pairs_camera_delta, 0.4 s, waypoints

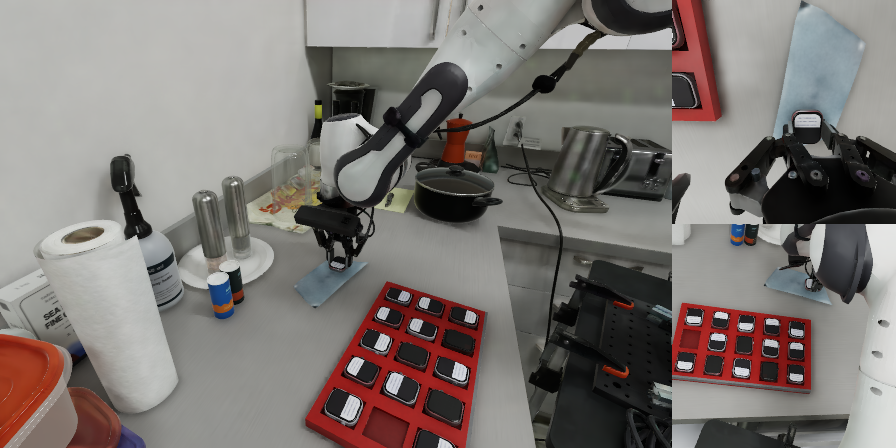R 9 90 788, -1 86 51, -90 -23 37, 40. Camera 483, 2 -88 -48

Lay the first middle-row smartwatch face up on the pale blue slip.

position x=-1 y=+9 z=+3 rotation rx=-2.2 ry=+0.8 rz=+0.8 grip=-40
